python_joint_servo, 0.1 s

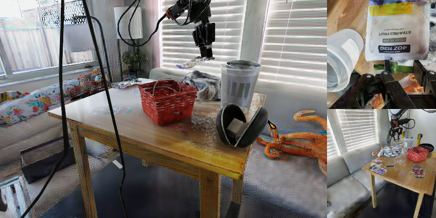R joints -7 23 13 -80 -20 105 39, 694 -17 157, 6 -23 -97, 48 86 -18, 39. Camera 106 -439 248, 61 69 -39, 74 -67 -2
arm.servo_j([-0.118, 0.405, 0.227, -1.394, -0.354, 1.828, 0.678])
arm.gripper.move(0.039)

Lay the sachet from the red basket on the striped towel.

arm.servo_j([-0.071, 0.661, 0.211, -1.022, -0.355, 1.668, 0.720])
arm.gripper.move(0.000)
